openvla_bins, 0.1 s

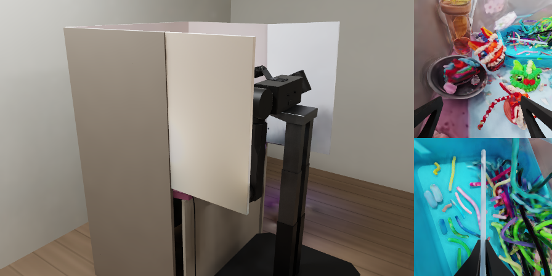R -219 6 2109, -63 74 25, -47 -61 64, 5. L -179 73 1781, -74 17 65, 60 -29 75, 99. Camera 798, 0 -94 -34

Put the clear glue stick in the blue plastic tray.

128 130 129 129 130 127 0 128 128 128 128 128 128 252
